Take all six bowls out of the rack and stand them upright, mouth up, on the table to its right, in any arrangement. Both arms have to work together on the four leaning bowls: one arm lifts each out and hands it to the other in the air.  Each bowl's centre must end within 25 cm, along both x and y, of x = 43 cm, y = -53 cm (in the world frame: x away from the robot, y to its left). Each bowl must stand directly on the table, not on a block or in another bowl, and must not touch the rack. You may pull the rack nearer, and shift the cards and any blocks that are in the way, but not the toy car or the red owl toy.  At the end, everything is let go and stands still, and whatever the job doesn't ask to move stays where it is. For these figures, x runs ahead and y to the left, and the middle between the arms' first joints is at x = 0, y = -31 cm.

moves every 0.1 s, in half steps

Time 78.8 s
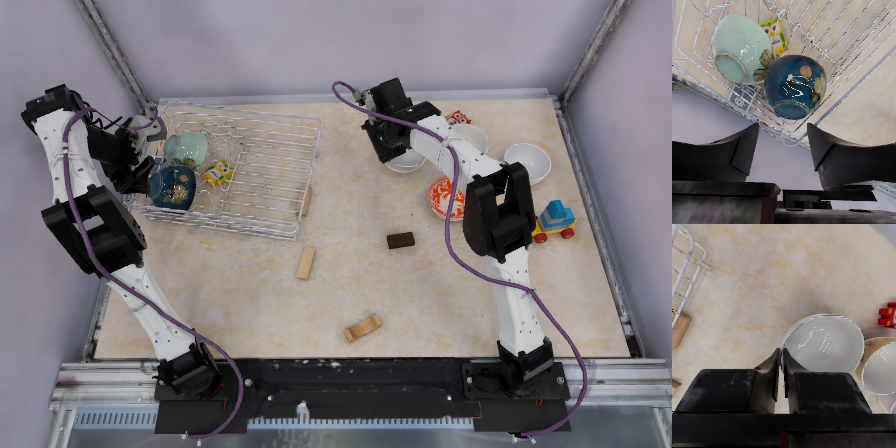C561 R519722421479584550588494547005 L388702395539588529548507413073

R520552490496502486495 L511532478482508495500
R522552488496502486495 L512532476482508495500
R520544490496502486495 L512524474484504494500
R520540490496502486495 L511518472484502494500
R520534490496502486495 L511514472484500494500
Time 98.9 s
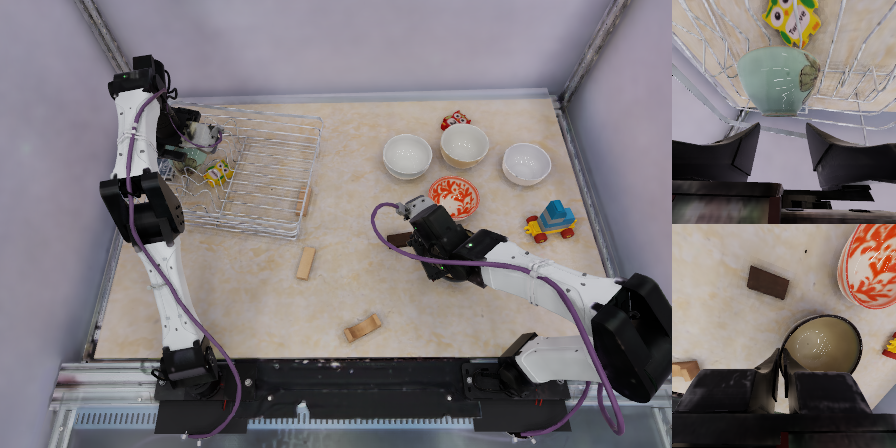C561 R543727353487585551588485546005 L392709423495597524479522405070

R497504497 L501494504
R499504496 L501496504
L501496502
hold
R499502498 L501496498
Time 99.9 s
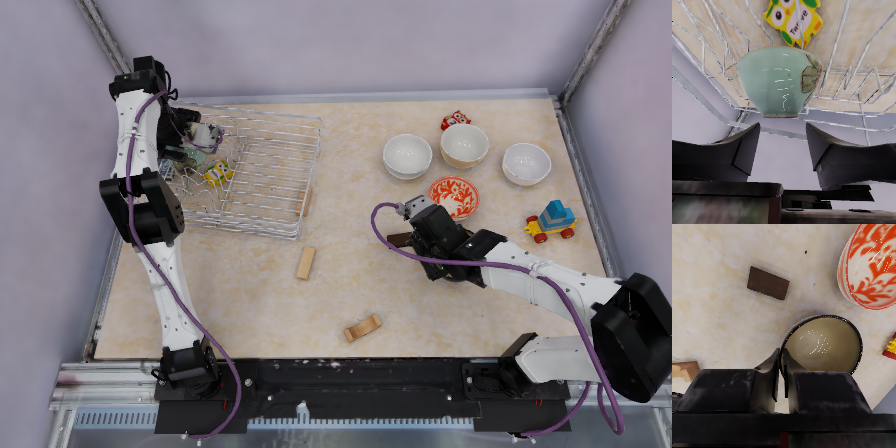C561 R543727354487585552588485546005 L392710424495597524479523405070

L500490500
hold
hold
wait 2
R499502498498500501534 L506514507501500498500
R499502498498500501534 L511524511503500495500
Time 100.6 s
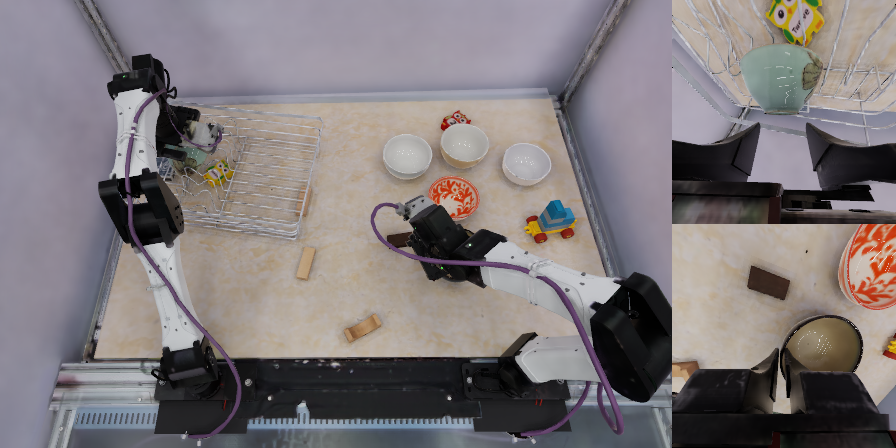C561 R543728353487586550587486546023 L392709424495597526479524405070

R501500498500500500530 L515532510
R499488504 L519532507501500496500
R498484507 L514516506
R498484507 L510500508
R501472504504502501500 L510494508504498499492
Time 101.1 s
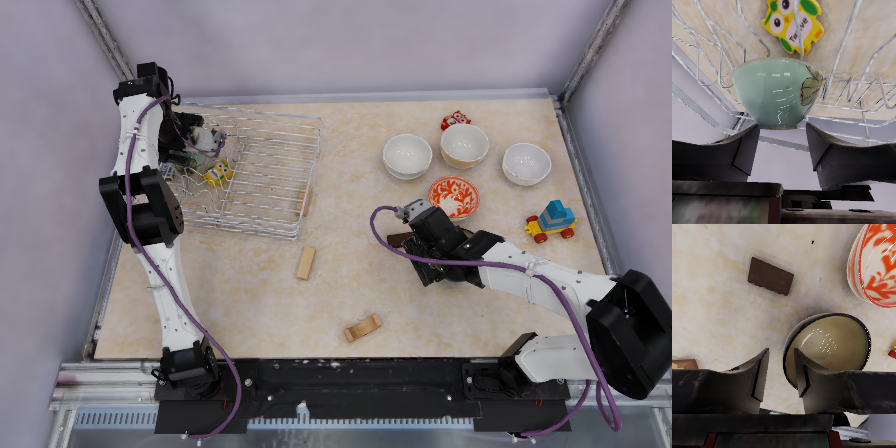C561 R543729352487586549587487547038 L393714424497597525479523405069

R504462501 L510494506502498499492
R509448495499502496500 L509496504502498499487
R509436494 L509496504502500499492
R504420493497502497500 L505496503502500499488
R505412486 L502498499500500500493
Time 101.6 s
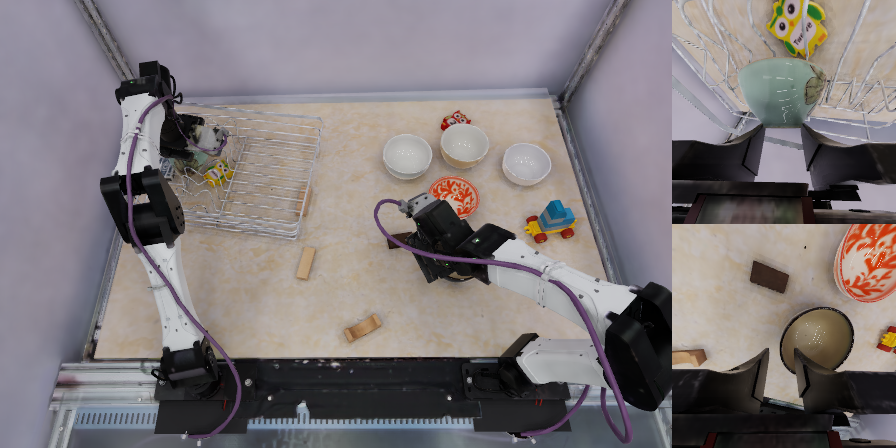C561 R544720351487587548587487547038 L394714425497597526480524405053

R491408488495502505500 L499498498500500500460
R478406494495504514500 L498498499500500500460
R481432497495504514500 L498498499500500500460
R471438500493502519500 L498496499500500500460
R461440502490502525500 L496494499
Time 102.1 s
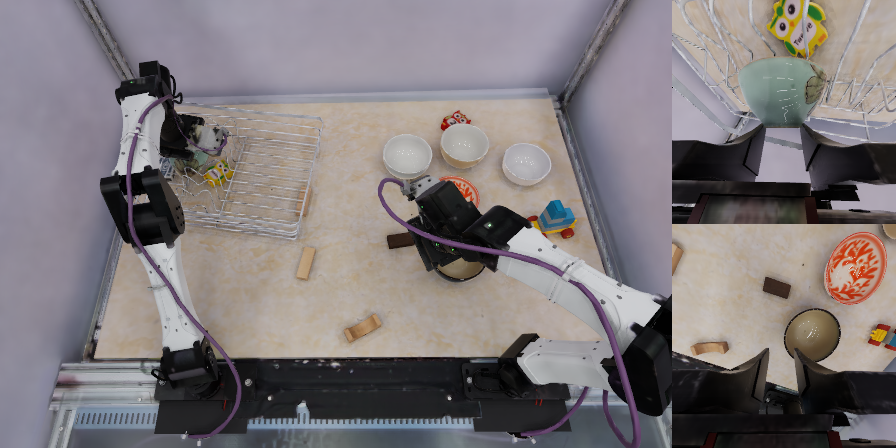C561 R541707351482586548589494546038 L394714425497597526480525405052

R451430511490502532500 L495492497
R441428520489504536500 L495490497
R446442521484504533500 L493476498
R446450521482504534500 L493460496502500501490
R448454520482504532500 L489432497509500504490
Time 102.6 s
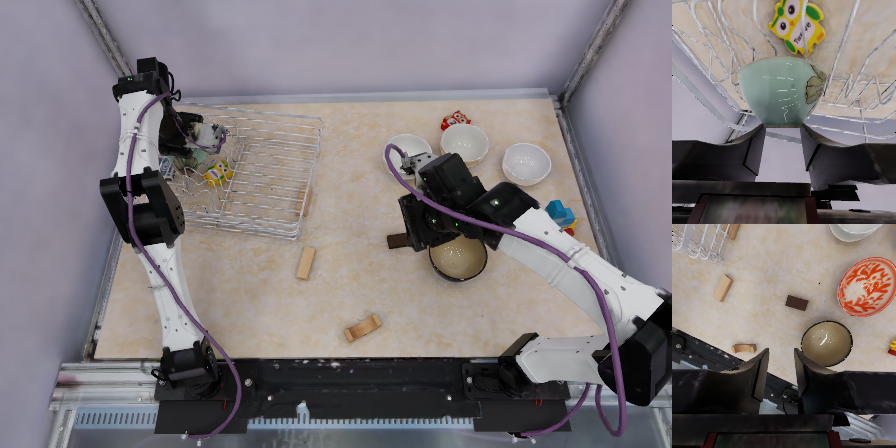C561 R532697354468584544589511544038 L394711424497597526480525405052

R448454522482504534500 L486420502516500504490
R460462519486502526500 L487428499514502505490
R464466518488500524500 L489402507522502506490
R468468519487500522500 L491386513530502511490
R465464522488500524500 L492376517534500511490
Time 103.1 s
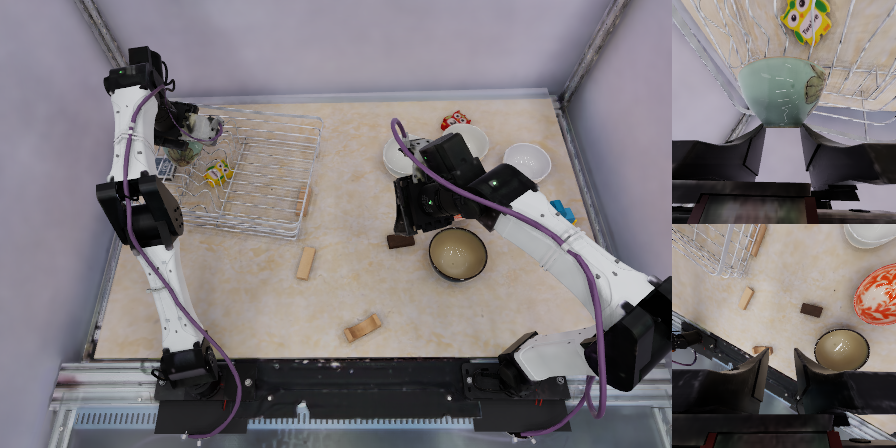C561 R525691358456581538587528539038 L394700424496595532479531407052

R472468520491500519500 L492398517530500511490
R470468521491500521500 L510408522530504512490
R467464523490500523500 L532418525531506514490
R468464525490500523500 L540428526529508515490
R465462530488500526500 L559432525529508515490
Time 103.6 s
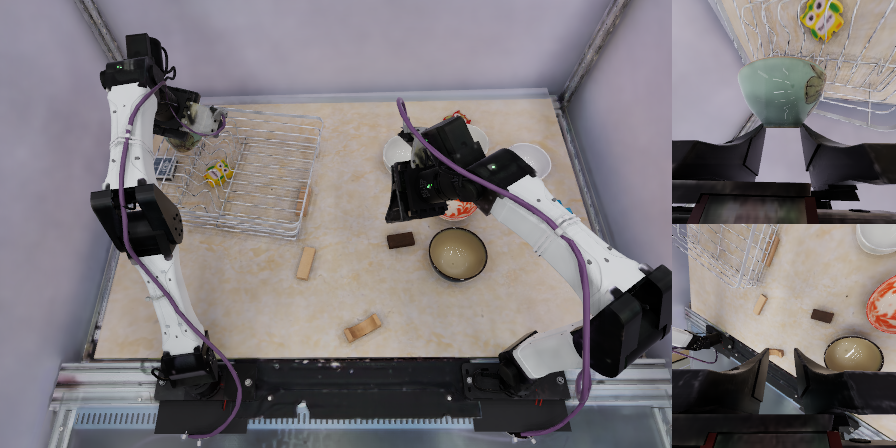C561 R521688361448578534584540536038 L400687424495590544474541412052

R465460530489500528500 L561434527531508514490
R467460530490498525500 L548446524528504513490
R468458534489498528500 L551448521530502512490
R466454536489498530500 L554444523534502509490
R470458533491498527500 L545450521532500510490
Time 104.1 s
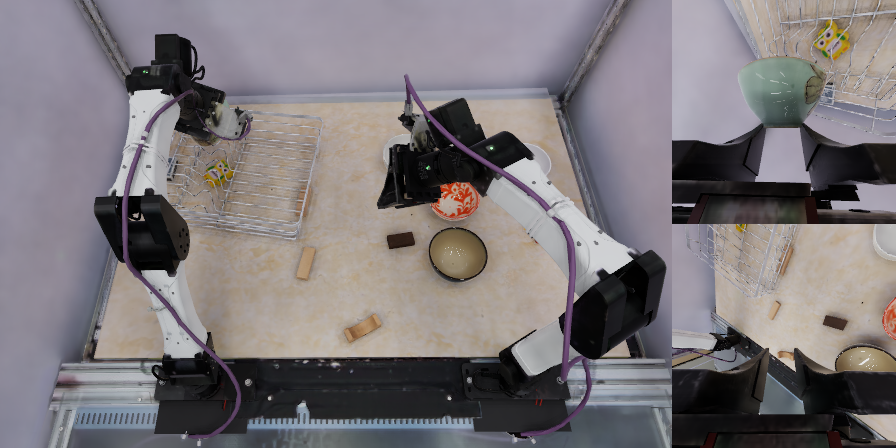C561 R517683366439574530579552531038 L415682423496585552466547419052

R468458536491498529500 L553444521535500507490
R467454538492498531500 L558442522538500504490
R469454538493498529500 L549448520536498503490
R470450541494498531500 L557446520539498498490
R470450541494498531500 L561442519542498495490
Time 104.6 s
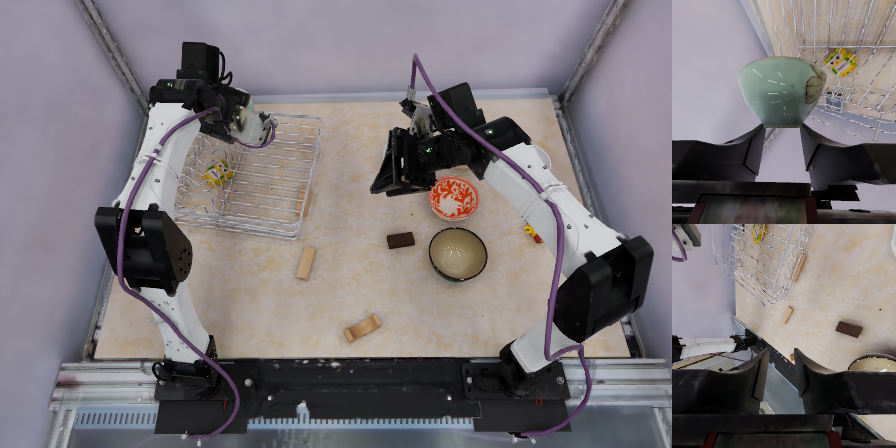C561 R514679371431568525572564526038 L429679422499579561463556426052

R474452540496498530500 L550448517540496495490
R474452542496498530500 L558446515543496490490
R472450543494498533500 L562442516546496485490
R474450540496496530500 L554446516543496484490
R477448544496496532500 L563444512545498482490
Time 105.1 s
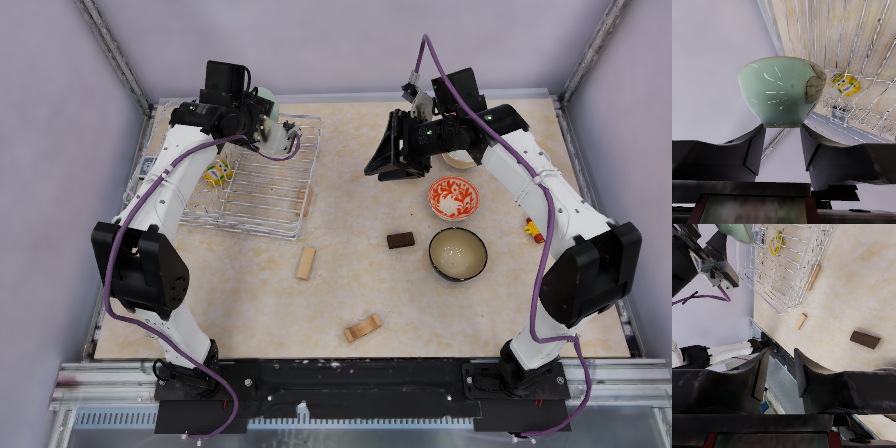C561 R510675377423559523563575520038 L443677418507571570465568435052

R479446543496496532500 L567440509546498479490
R480448541498496530500 L558444509542496480490
R481446543496496530500 L564442505544498478490
R481446543494494533500 L565440503545500475490
R483450538496494530500 L553446504541498476490
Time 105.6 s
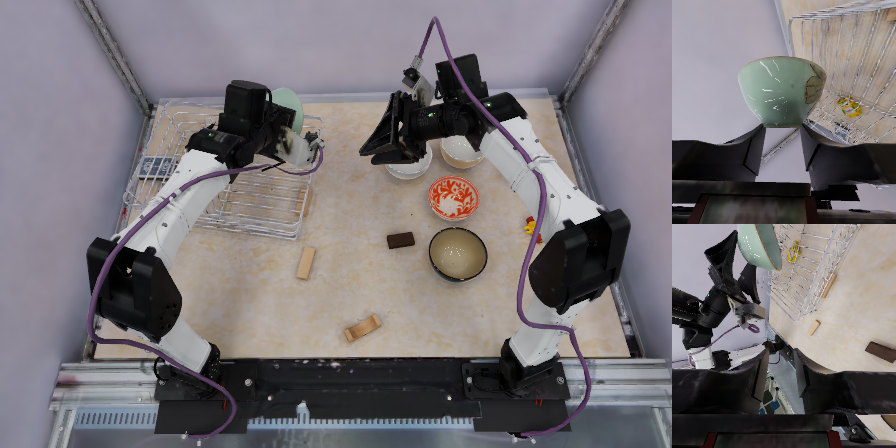C561 R508669384416549521553584515038 L456676412518560578470579446052

R488450541496494530500 L559442496543500474490
R488448541496494532500 L562438493545500469490
R489448536498494530500 L554442494542500472490
R492450538498492530500 L558442486542502470490
R493450537496492530500 L558440484541502468490
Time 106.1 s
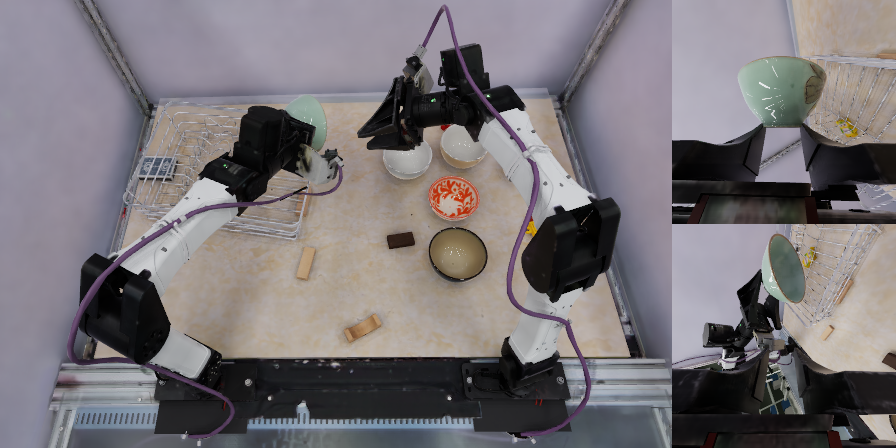C561 R507665390410540519542590510038 L467676406529550582476586456052

R495452535499492525500 L548444487538502471490
R499458535499492525500 L548448479535502470490
R500458531498490523500 L544446480535502470490
R500460531500490523500 L541452476533502470490
R502468524501492518500 L530448490530500473490
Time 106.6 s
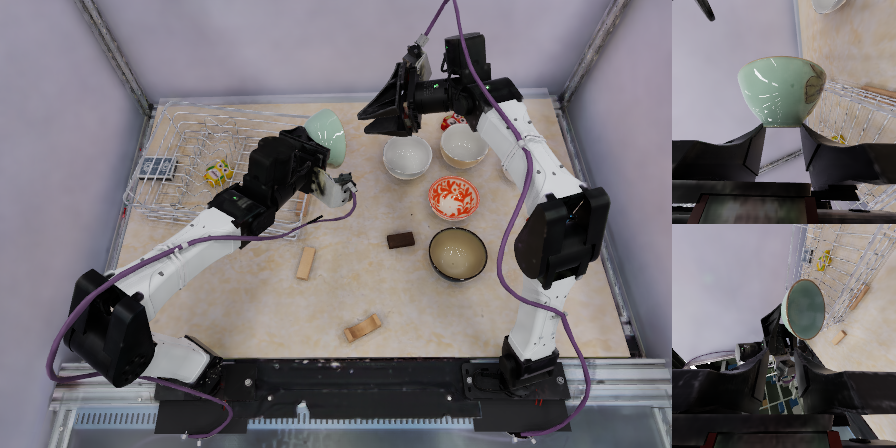C561 R506661396406529516531595506038 L478677396541539583483592465052

R503472518502492516500 L522446496529498476490
R504472515502492514500 L515448500527496476490
R502474516502492514500 L515452496525498477490
R503478518504492514500 L515454496523498479490
R504480515503492512500 L513454501523496479490
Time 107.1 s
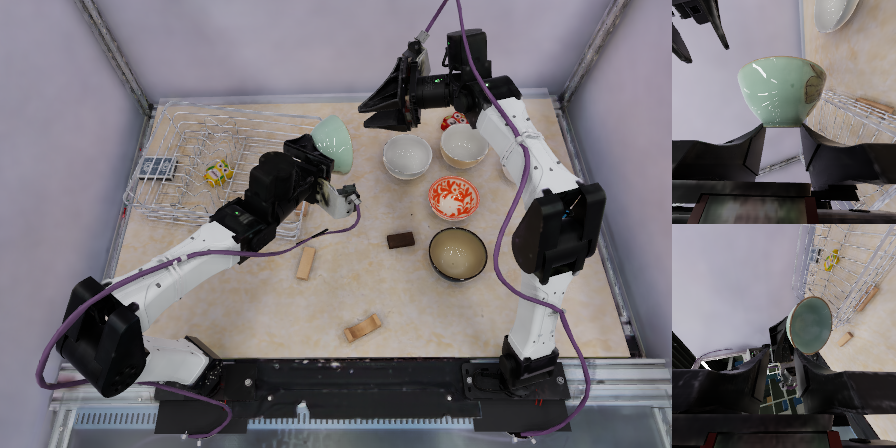C561 R506659398404525514526597504038 L481677391546533583488594469052

R504480514503492512500 L511454503524496481490
R506478513505494509500 L511454503522496482490
R506480513505494509500 L511454503522496482490
R506480513505494509500 L509454504522496482490
R505482511505494509500 L504454507520494482490
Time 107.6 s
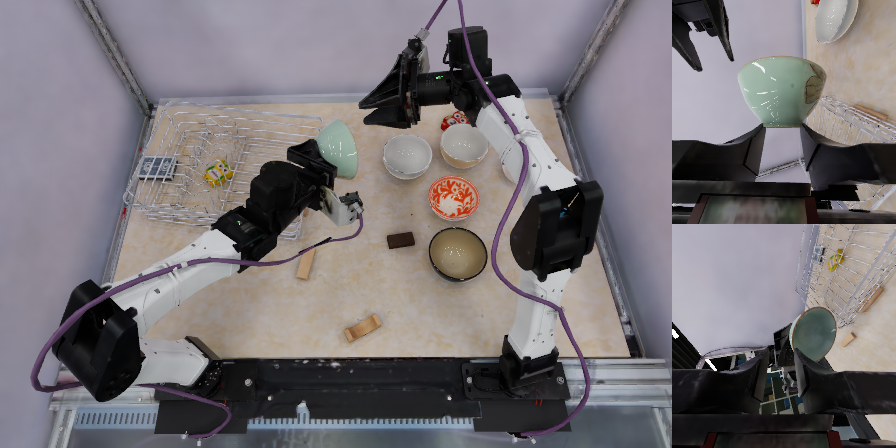C561 R506658399404523513523597504038 L484677389549530582491595471052

R505486509504494507500 L501454512519492485490
R505486509506496507500 L500452516519492487490
R505486509506496507500 L498454517519492487490
R505488509505496505500 L498454517519492487490
R504490507505496505500 L498454517517492487490
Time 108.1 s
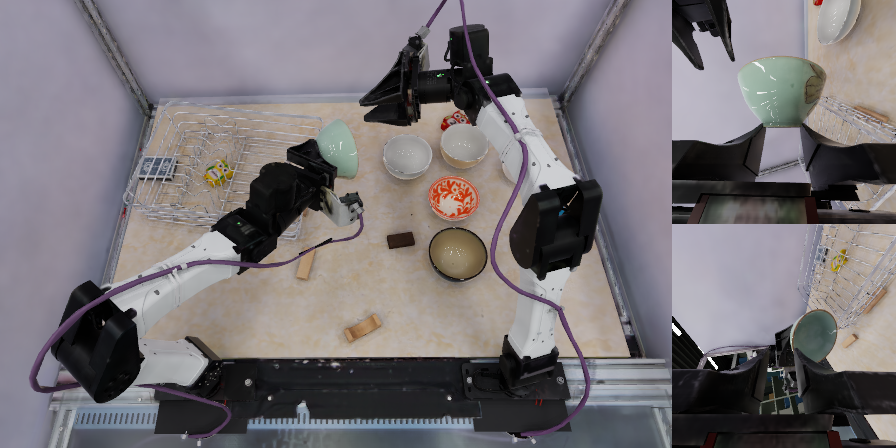C561 R506657400403520512521598505038 L484676389549528583493596472052

R503492503 L500458516517492487490
L502464514514494490490
L503470512512498491490
L505482509509500494490
L506490507
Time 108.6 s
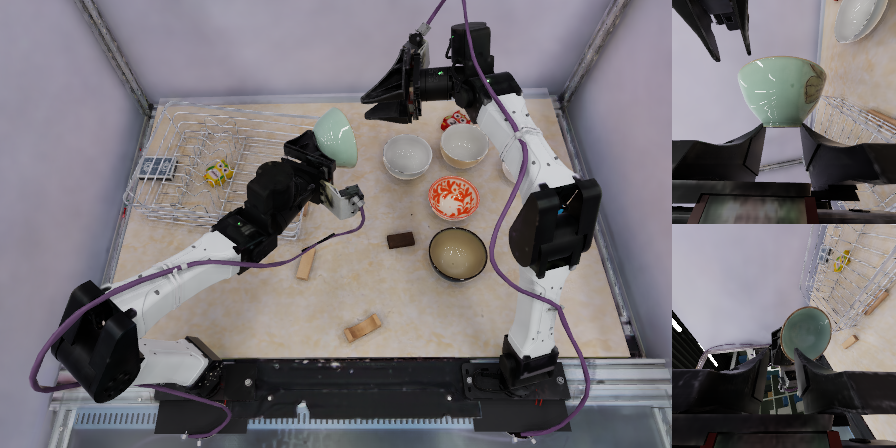C561 R507656400402519511520598506038 L483671390548520586498598478052

L504500505
L502506501
L500506500
L500504500
L500504500
L500504500
L500504500
L499504498
L500504500
L500504500
R479504498 L499504498
R459506495500498500500 L499504498
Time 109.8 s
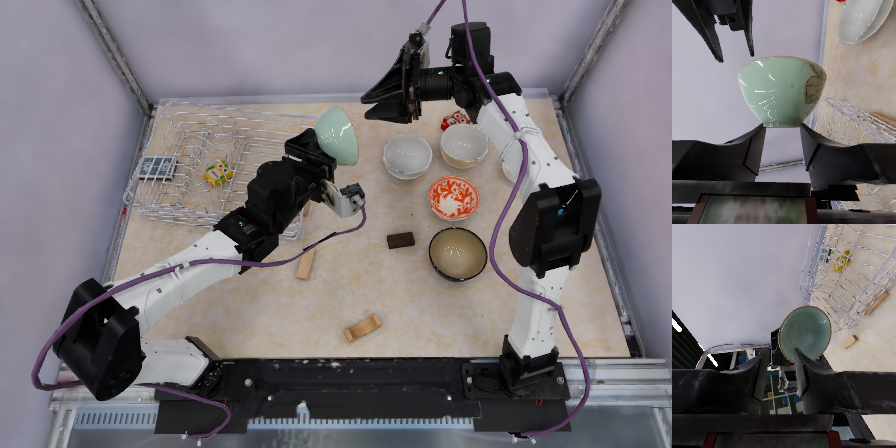C561 R507656401402519512520598507038 L484671390548518586499598480052

R437510490500496500500 L499504498
R424516486498494499500 L500504500
R421520484496494499500
R430522488495496497500
R456514498496500499461
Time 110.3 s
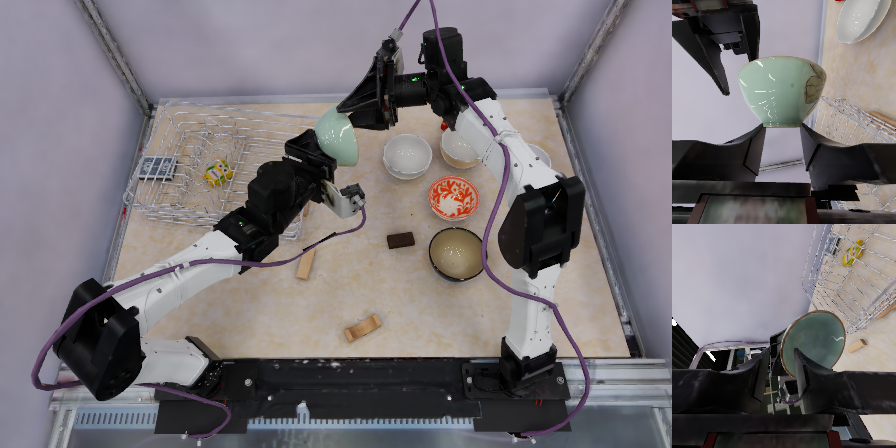C561 R496657397402519506519598509038 L484671390548519586498598479052

R476506504498504499461
R488502508498504499475
R489502507498504499495
R489502507498504499495
R489502507498504499495
R489502507 L500502500498500501518
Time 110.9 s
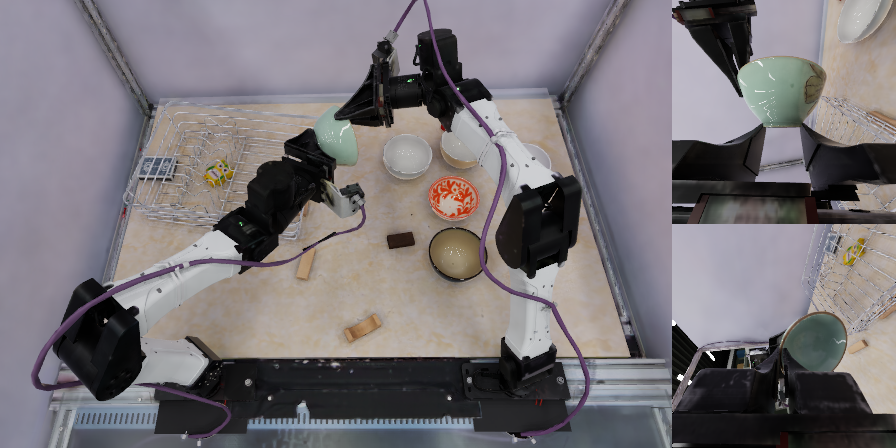C561 R494658397402519506519598508005 L484671391547519586499598480052

R491500505 L500502500498500501518
R493500504 L502502499498500501517
R499492496
R501484489
R503482489504496505495
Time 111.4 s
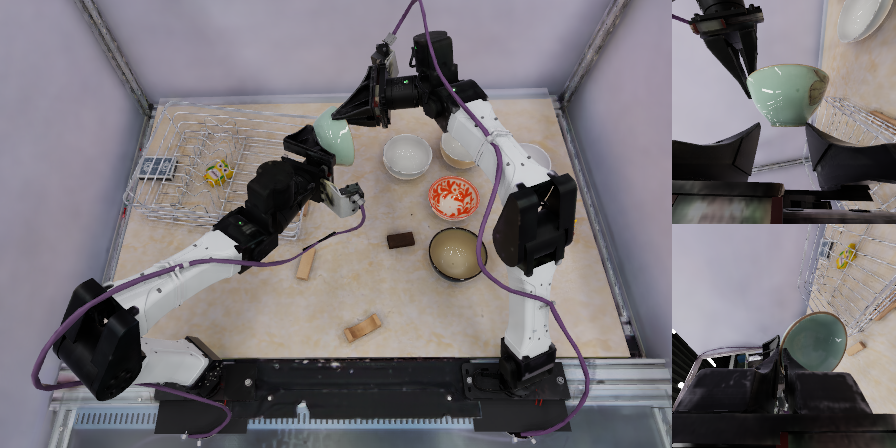C561 R493661399403521509522597505005 L483671391547519586499598479069

R503484489503496503495
R497506488511498495495 L485500490
R492530486519500487495 L468500480499502502500
R491556482528502474495 L448500469
R493582483534504464495 L435498460498504501500
